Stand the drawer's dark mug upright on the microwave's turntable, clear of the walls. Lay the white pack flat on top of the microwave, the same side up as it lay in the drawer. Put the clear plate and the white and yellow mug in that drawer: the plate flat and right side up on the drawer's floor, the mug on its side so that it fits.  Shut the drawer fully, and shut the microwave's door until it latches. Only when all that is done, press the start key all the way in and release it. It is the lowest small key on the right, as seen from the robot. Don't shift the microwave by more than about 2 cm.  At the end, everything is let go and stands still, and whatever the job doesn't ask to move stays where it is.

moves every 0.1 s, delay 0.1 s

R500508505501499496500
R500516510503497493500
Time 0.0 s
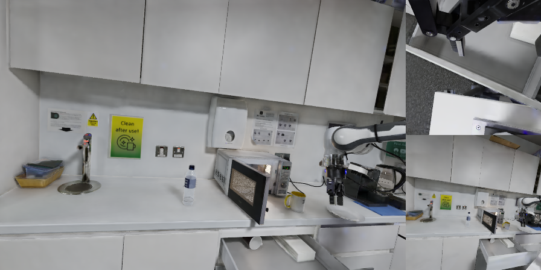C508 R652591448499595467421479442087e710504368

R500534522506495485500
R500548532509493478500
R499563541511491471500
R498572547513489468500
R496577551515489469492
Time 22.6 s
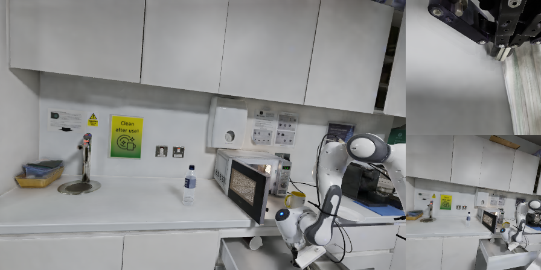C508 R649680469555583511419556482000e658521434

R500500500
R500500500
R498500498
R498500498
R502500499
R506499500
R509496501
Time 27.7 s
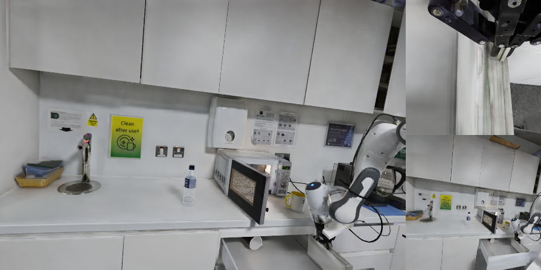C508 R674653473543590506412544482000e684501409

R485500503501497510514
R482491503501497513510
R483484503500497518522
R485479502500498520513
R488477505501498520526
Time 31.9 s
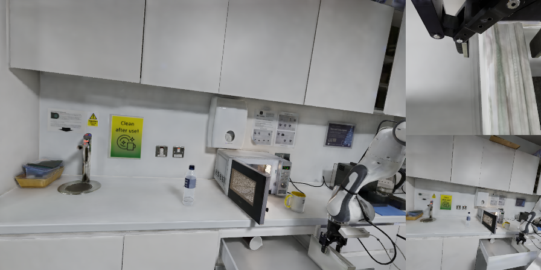C508 R674661472499600500402499481076e686502412

R501506502500497500460
R500501501500498501460
R500499501500498501460
R500499500500498501460
R501487500500499501460
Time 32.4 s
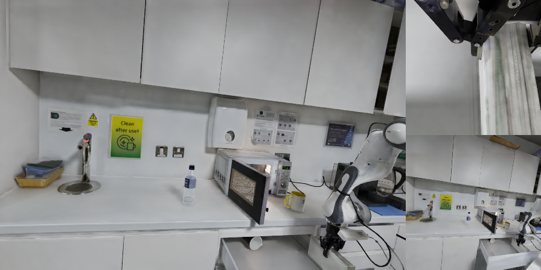C508 R674664473499600499402499480046e683503415

R501475500500499500460
R501453500500500500460
R502433499
R504431499
R505435497502502503490
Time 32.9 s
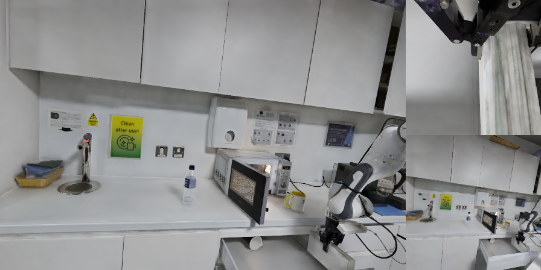C508 R673655474501600498403500477046e690501407

R504455495502502502490
R504474492
R504489491
R505497491
R506498493
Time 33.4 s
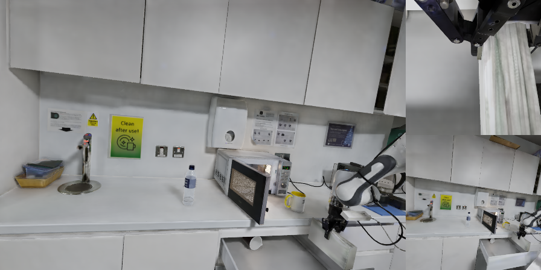C508 R673642475497600500402497478046e702499391

R506498494
R504497496
R503496497
R501496498
R500498499
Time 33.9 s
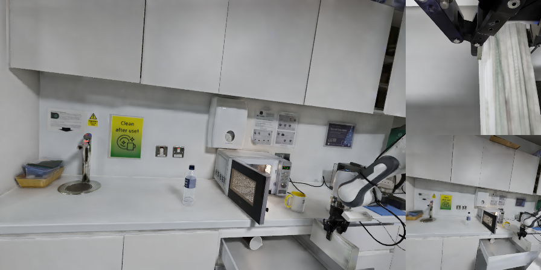C508 R675642473499600500402499479046e702499390

hold
hold
hold
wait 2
R498491501500495499490
R496480501501491499490
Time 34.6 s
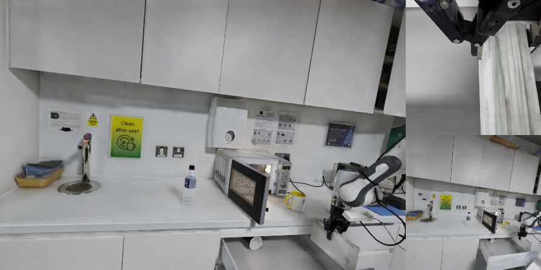C508 R674641473499600500402499479046e704500388

R492458501503482498490
R488438503505474497490
R484419505507467497490
R481408505508463497490
R477405514509464495490
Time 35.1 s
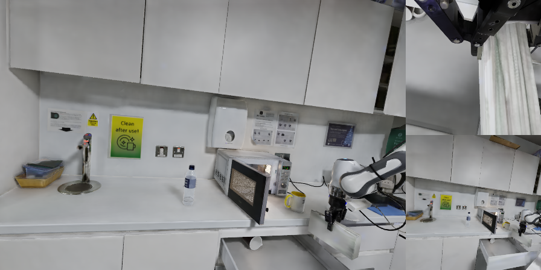C508 R672625474504600504411506455046e709502376

R474407522511466494490
R472414536512471492490
R470421546513474491490
R469428556513478489490
R467433562514480488490
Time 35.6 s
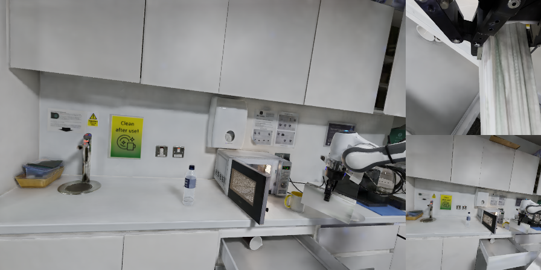C508 R664591484509597524434524429046e716507366

R466437568514483487490
R464440572514484487490
R463442577515486487490
R461444581516487488490
R460446585517488489490
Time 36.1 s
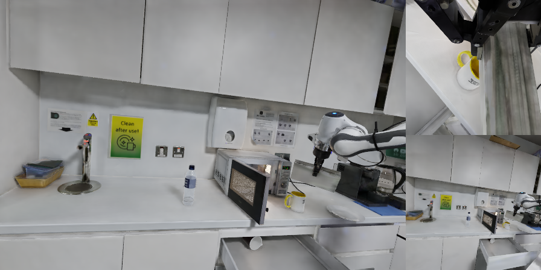C508 R656566506518586547452549427046e709502374

R461447587518488489490
R461449589518488489490
R461451590518488489490
R459455592518488489490
R457458594518487489490
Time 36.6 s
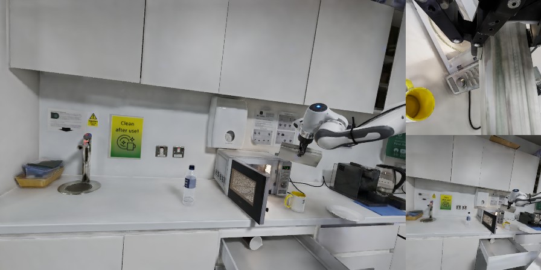C508 R645545533521569569469572438046e697499389

R454468597518486490490
R452476600517485491490
R451496599515484493490
R451512597513483494490
R452529591510483496490
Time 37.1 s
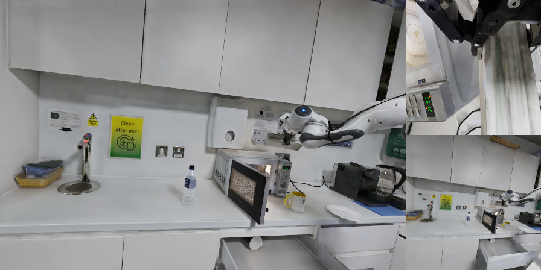C508 R633535564516550585487586451046e685502409

R453539586508483497490
R460536570507486498490
R466530557506489498490
R473522543505492499490
R477517534505493500490
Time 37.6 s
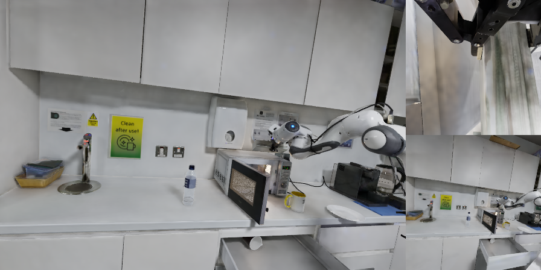C508 R622550588504544590498590456046e675511431

R482514527504495500490
R486515523503496500490
R487510518503496500514
R488505513503496500500
R488502510500497500509
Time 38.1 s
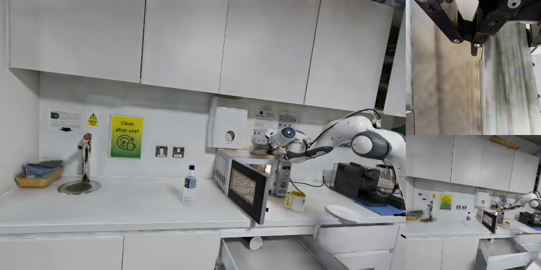C508 R620557594502543590499590457049e673516438

R489504508496497500500
R489507507492497500505
R490510507489497500509
R490512507489497499513
R490512507490497499506
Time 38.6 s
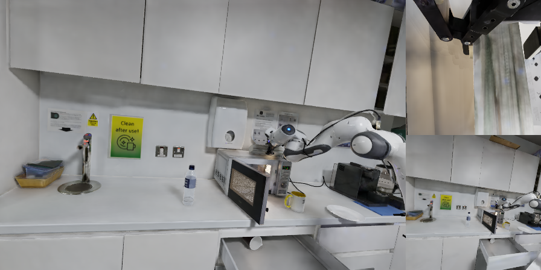C508 R620556595501548588499588452065e673517439

R490511506493498499505
R490510506496498499500
R490510506497498499500
R490509506498497500500
R490509506498497500500
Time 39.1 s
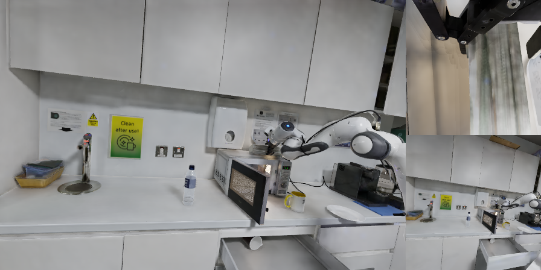C508 R620557596501553585499585447070e674518440

R492507505
R494504504
R496501503
R498499501
R499498500
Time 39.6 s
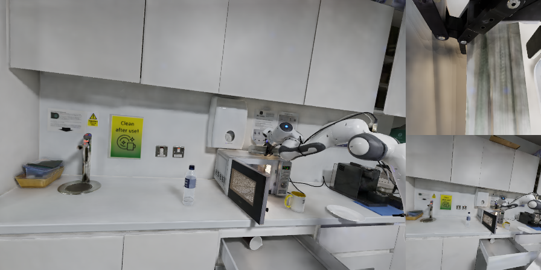C508 R618560597500555584500584445070e673520442

R500498499
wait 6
R501500498
R501501488497500500500
R502501478494500500500
R502500464491500499506
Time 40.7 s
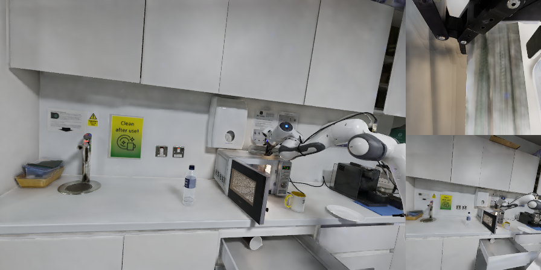C508 R617559597499555583500584445070e673520442

R504498452489501499506
R508496444491503500505
R512496440492504501500
R522510434492510507500
R530524429490515513500
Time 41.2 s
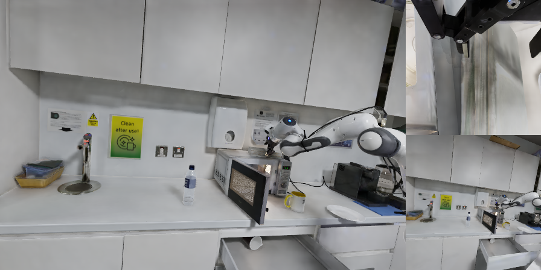C508 R616556585497561579498579439077e676513433

R537539422488521519500
R541546417487524524500
R545548417487526526500
R547548417488527528500
R548546424488528528494
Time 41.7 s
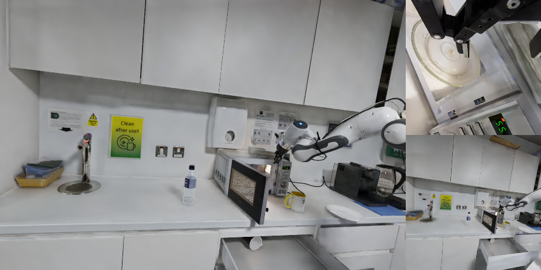C508 R626569562498571571463565434077e682504417

R549546429489528528494
R550545440489529527488
R551544449490529527493
R551543460490530527483
R550542469491530526489
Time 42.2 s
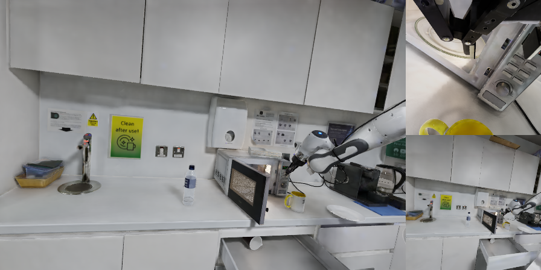C508 R643585542495579562423536447062e689500403

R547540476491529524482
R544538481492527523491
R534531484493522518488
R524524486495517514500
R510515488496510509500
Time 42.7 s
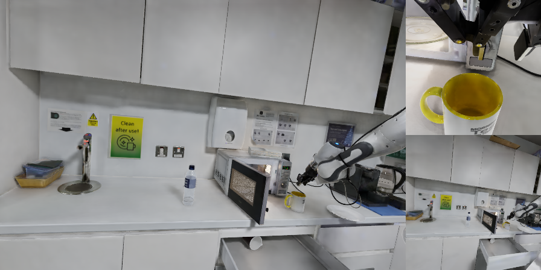C508 R661598537491582557403507475041e692499401

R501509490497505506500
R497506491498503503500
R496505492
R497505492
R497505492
